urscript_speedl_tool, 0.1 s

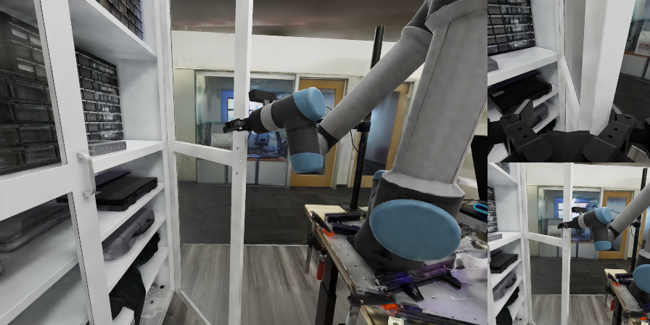R -27 24 649, -64 26 73, 75 0 66, 85. Camera 371, 1 21 98, 100 -4 0

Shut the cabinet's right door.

speedl(in_tool([0.008, -0.232, -0.009, 0.55, -0.05, -0.15]), a=5)
rq_move(1)
